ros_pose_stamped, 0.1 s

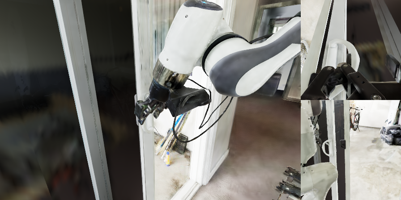R 548 424 309, 49 2 -87, -2 100 1, 56. Camera 207 695 539, 72 -60 -35, -64 -77 -2
pose: {position: {x: 0.5482, y: 0.4237, z: 0.3091}, orientation: {x: -0.008, y: 0.967, z: 0.007, w: 0.254}}
gripper: {position: 0.0561}

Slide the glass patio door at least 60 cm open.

pose: {position: {x: 0.5248, y: 0.4041, z: 0.3259}, orientation: {x: 0.008, y: 0.968, z: -0.001, w: 0.250}}
gripper: {position: 0.0556}
